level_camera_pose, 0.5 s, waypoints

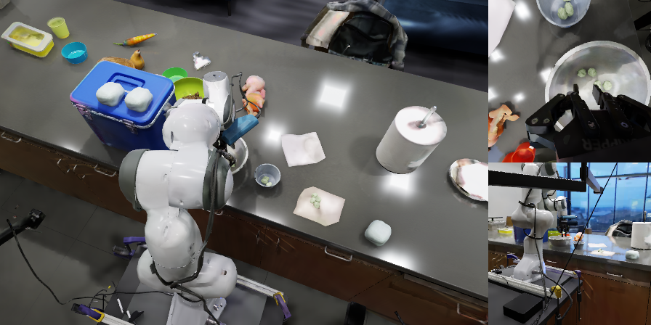R -59 1046 692, 9 99 -11, -73 -1 -68, 33. Camera 1141, 0 86 52, 100 0 0
R485762423509599489427499432033

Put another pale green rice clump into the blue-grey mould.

R486769424512598488428500430033
